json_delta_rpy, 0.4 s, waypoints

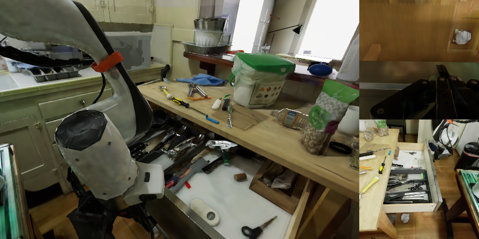R 329 -364 -128, 28 2 -96, -8 100 0, 0. Camera 186 -619 335, 62 63 -47, 74 -67 6

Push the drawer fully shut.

{"arm": {"position": {"x": 92.1, "y": -2.9, "z": 0.0}, "rotation": {"roll": 0.4, "pitch": -1.9, "yaw": -0.6}}}
